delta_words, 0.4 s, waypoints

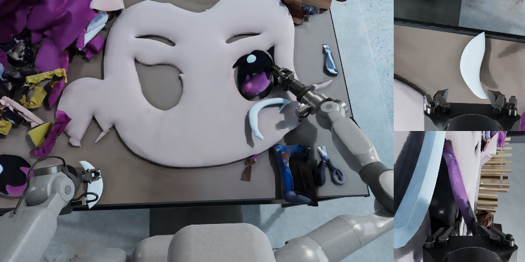R 291 1022 596, -59 24 77, -20 -97 15, 23. L -361 955 152, -5 96 26, -98 0 -18, 76. Camera 1076, 0 95 30, 100 0 0

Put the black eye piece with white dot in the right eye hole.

R right 37 up 2 away 4 tipaway 0 open 4 L right 0 open 1
